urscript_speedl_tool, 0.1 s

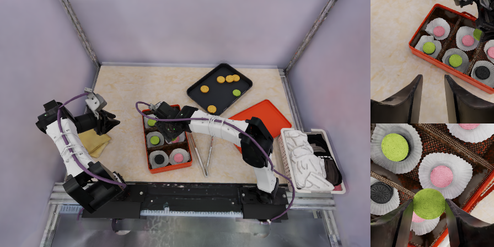R -52 829 394, -30 89 34, 74 0 67, 43. L -264 680 390, 70 38 60, 65 1 -76, 29. Camera 932, 1 88 48, 100 -1 0

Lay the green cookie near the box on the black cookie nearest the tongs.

speedl(in_tool([-0.087, -0.198, 0.019, 0.15, -0.03, -0.22]), a=5) # right
rq_move(157) # right
speedl(in_tool([0.000, 0.000, 0.000, 0.00, 0.00, 0.00]), a=5) # left
rq_move(164) # left
